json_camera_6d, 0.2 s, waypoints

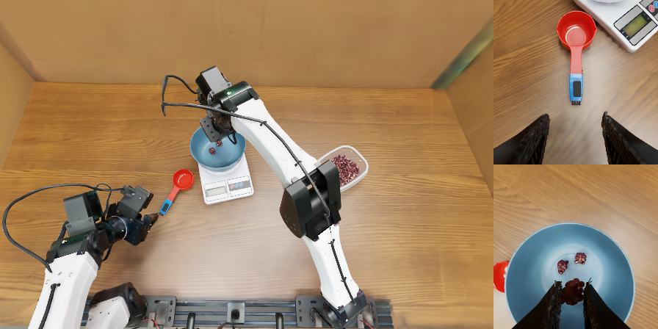R -84 -95 774, -24 12 96, 83 -49 27, 17. L -268 132 731, 30 -13 94, 88 43 -22, 51. Camera 799, 1 -46 -89
{"right": {"position": [-0.084, -0.095, 0.774], "rotation": [-0.504, -0.863, -0.020, 0.829, -0.491, 0.267], "gripper": 0.017}, "left": {"position": [-0.268, 0.132, 0.731], "rotation": [0.379, -0.892, -0.246, 0.876, 0.432, -0.216], "gripper": 0.051}}

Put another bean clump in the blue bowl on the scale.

{"right": {"position": [-0.094, -0.053, 0.831], "rotation": [-0.544, -0.838, 0.043, 0.812, -0.513, 0.279], "gripper": 0.013}, "left": {"position": [-0.268, 0.132, 0.731], "rotation": [0.378, -0.892, -0.246, 0.876, 0.431, -0.216], "gripper": 0.050}}
